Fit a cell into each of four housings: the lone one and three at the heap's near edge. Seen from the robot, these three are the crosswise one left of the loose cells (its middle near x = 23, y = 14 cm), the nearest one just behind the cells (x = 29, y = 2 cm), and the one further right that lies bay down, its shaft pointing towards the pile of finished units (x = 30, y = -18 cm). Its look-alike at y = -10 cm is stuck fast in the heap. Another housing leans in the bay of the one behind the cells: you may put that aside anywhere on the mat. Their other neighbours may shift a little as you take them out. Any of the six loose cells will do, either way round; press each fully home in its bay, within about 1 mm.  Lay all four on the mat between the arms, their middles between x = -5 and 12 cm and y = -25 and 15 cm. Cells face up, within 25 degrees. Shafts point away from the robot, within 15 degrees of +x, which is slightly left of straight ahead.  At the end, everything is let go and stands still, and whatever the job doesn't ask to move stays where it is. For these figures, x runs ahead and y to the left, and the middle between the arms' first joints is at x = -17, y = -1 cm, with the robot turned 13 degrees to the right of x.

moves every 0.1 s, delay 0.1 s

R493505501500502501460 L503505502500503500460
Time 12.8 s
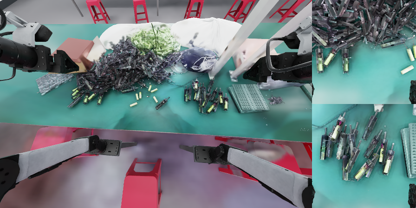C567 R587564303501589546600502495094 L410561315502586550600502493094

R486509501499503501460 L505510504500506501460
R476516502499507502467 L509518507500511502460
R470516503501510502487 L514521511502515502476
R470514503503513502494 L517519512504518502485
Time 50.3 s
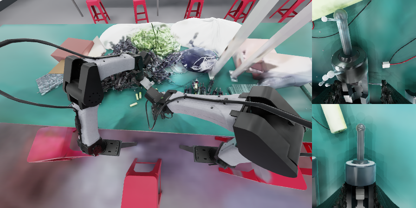C567 R503638300496597526599500516025 L465639352490597521438511422040

L501497500
L500500500500500500500
L500500500
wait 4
R500500500500500500514 L500500499500500500460
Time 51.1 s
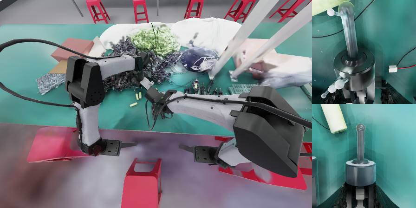C567 R503638300496597526599500516025 L465639353490597521438511422040

R500500500500500500513 L500500499500500500460
R500500500500500500512 L500499499500500500475
L500499499500500500475
L500499499500500500475
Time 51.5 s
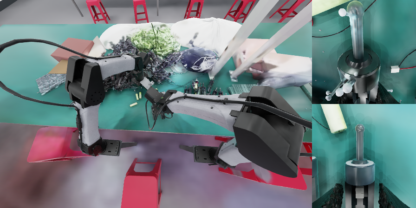C567 R503638300496597526599500516038 L465639353490597522438511422026

hold
R500496500501500501500 L500498499499500497490
R500491500502500502500 L500497499498499495490
R501481501504499504500 L500493500495498488490
R502470501505499506500 L501489500492497482490
R511461505506498507500 L502485501491497476490
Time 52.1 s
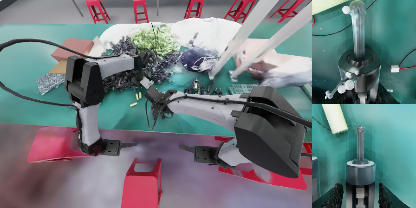C567 R503637300495596527599501516038 L465639353494598519440512421026

R520458507506498506500 L502482501490496474490
R531467514503495503500 L502480501491496475490
R536476520501492499500 L502479502491494475490
R530488512499491497500 L501482501493496482490
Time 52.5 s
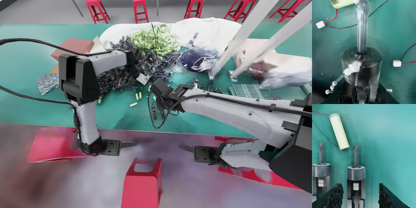C567 R507624306487593535598508516038 L465637354518598509448517417026

R521493516499484496500 L500482501492495483490
R512492522500478496500 L500482501491494482490
R505491519501480498500 L500483501493495485490
R504493528502479497500 L500483501492494484490
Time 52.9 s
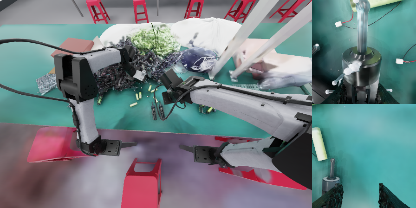C567 R514622313486593535597505526038 L465635355535594503455519413026

R502500529501476496500 L500483501492493483490
R501503524500479497500 L500484501493493486490
R503502528500477497500 L500484501492491484490
R501499530501475497500 L500484502491490483490
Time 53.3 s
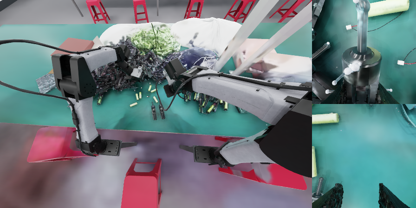C567 R516621324482592534590501543038 L465633356550587499463520409026

R499499526501478498500 L500485501492490485490
R501500526500477498500 L499485502492489484490
R502502526500475497500 L498485503491487482490
R501502522499478498500 L498487503493489485490
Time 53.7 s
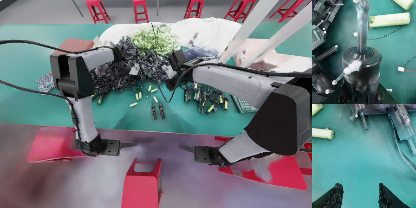C567 R516619336477591534581498559038 L465630356563578497472518406026

R503503524499477498500 L498489502493489486490
R503504525499475497500 L499490502493489488490
R501504520499479498500 L498491501494491490490
R503505522499478498500 L500491500496491493490
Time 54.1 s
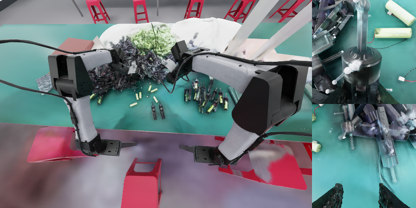C567 R518618348473590534569494572038 L466629356572569497481516403026

R503505522498475497500 L502491498497492496490
R500505518498479498500 L501490498497493498490
R502511511496481498500 L504491495497493499490
R503517502493483498500 L507491493497494500490
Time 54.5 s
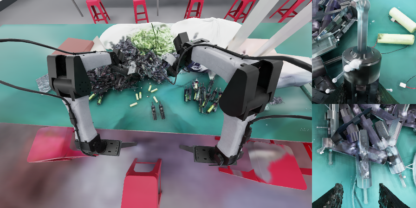C567 R518617357470590532557490582038 L466629356575566499485516402026

R500517500493486499500 L509488491498493501490
R501518496493490499500 L511485490497492502490
R502515490493493500500 L511475490497489505490
R500510491494495501500 L513466491497487509490
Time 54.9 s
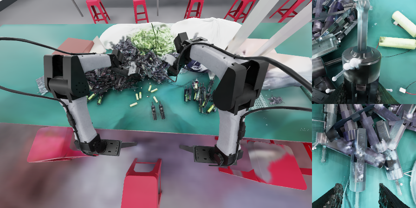C567 R519621360469591527548490587038 L467629355576565503491516402026

R499507493495496501500 L513462489496484510490
R500507494496497501500 L513458488497482509490
R500507494496497501500 L511463483495479508490
R500508493495497501500 L508471480494477507490
